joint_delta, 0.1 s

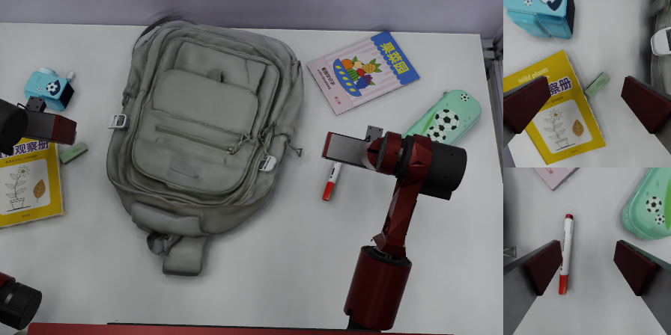R joints 113 -118 -83 -103 -34 99 0, 429 -210 75, 35 -9 -93, -24 -97 1, 57. L joints -102 -88 111 -124 -4 119 -15, 459 390 85, 27 -4 -96, -15 -99 0, 79. Camera 73 -7 969, 35 1 -94, 3 -100 0

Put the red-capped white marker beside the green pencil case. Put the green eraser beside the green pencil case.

R522489509528481517518499 L502508502501488499517497
